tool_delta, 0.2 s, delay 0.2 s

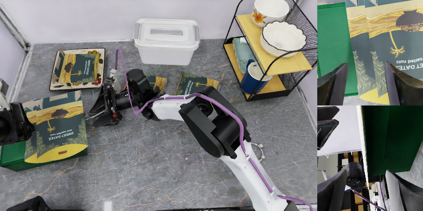R -215 613 294, -97 12 -23, 13 99 0, 56. L -390 551 237, -11 72 68, 99 1 15, 48. Camera 707, 0 87 49, 100 1 0

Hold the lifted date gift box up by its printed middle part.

R502490518506501498501 L514524465489504508501
